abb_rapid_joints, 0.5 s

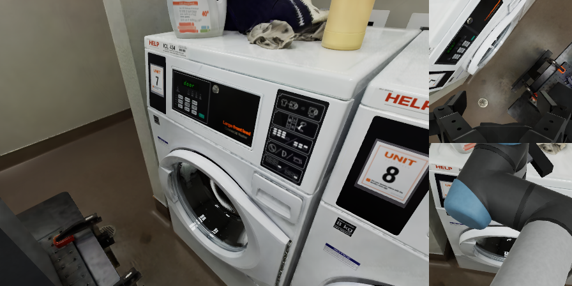R joints -198 -112 134 -118 -90 34, 359 27 198, 11 -3 -99, -78 -62 -7, 85. Camera 140 -415 140, 59 57 -57, 68 -73 -3
MoveAbsJ [-197.9,-112.0,133.6,-118.2,-89.5,33.6], vmax, fine, tool0;
g_MoveTo 84.9;

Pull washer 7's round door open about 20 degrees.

MoveAbsJ [-183.7,-71.0,149.8,-183.2,-94.7,66.7], vmax, fine, tool0;
